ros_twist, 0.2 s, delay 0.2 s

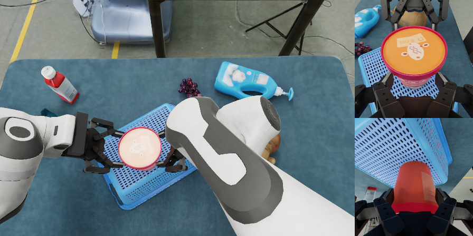R 443 18 198, 0 67 -74, -100 -1 -1, 70. L 441 125 206, 3 -72 -70, -100 -2 -1, 70. Camera 267 -50 843, 38 3 -92, 0 -100 -3

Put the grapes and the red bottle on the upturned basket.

right_twist: {linear: {x: 0.188, y: -0.075, z: -0.036}, angular: {x: -0.38, y: -0.46, z: 1.19}}
right_gripper: {position: 0.085}
left_twist: {linear: {x: 0.191, y: 0.192, z: 0.018}, angular: {x: 0.56, y: -0.14, z: -0.36}}
left_gripper: {position: 0.065}
